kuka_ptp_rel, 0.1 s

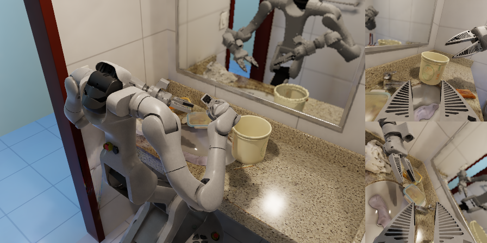R joints -102 -39 18 -149 -6 -28 59, 473 -110 279, 64 63 -45, 71 -26 65, 49. L joints 90 31 -6 -121 -26 42 -56, 490 46 202, 40 -87 -28, -87 -46 19, 73. Camera -623 -839 1087, 63 53 -56, 64 -77 0

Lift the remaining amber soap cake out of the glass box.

R: PTP_REL {A1 -0.07, A2 0.07, A3 -0.01, A4 0.11, A5 -0.05, A6 0.22, A7 -0.03}
R: GRIP(50.2)
L: PTP_REL {A1 -0.86, A2 0.27, A3 0.27, A4 0.80, A5 0.77, A6 0.68, A7 -0.05}
L: GRIP(74.4)
